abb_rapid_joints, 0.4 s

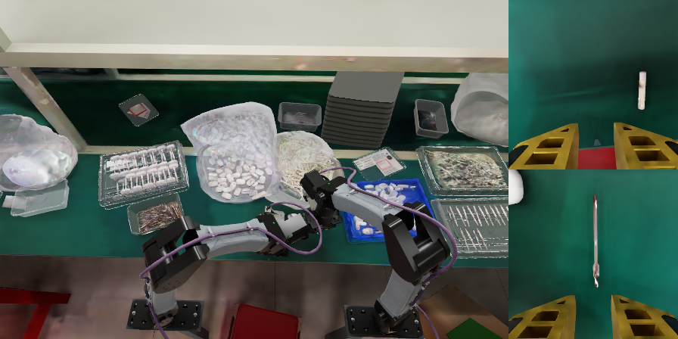R joints 32 105 66 -52 0 14, 267 -146 40, 0 -1 -100, 31 -95 0, 20. L joints -63 107 69 -45 -15 -55, 203 10 48, 29 -1 -96, -10 -99 -2, 20. Camera -115 44 965, 54 2 -84, 3 -100 -1
T_ROB_R: MoveAbsJ [31.6,104.5,66.3,-52.2,0.1,13.5], vmax, fine, tool0;
T_ROB_R: g_MoveTo 19.6;
T_ROB_L: MoveAbsJ [-62.5,106.7,69.4,-44.5,-14.7,-55.2], vmax, fine, tool0;
T_ROB_L: g_MoveTo 19.7;

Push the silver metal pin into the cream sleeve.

T_ROB_R: g_MoveTo 20.1;
T_ROB_L: MoveAbsJ [-63.0,107.1,71.3,-44.1,-16.7,-56.4], vmax, fine, tool0;
T_ROB_L: g_MoveTo 19.3;
